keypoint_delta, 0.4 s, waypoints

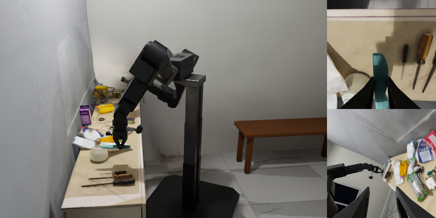R -233 558 1896, -40 -1 -92, -37 91 16, 41. L -208 674 1323, -4 100 4, 10 5 -99, 21. Base. Camera 787, 0 34 94, 100 0 0

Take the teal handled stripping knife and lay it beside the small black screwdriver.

R500500500502496500498504501 L499578498503500517507503475 B500500500
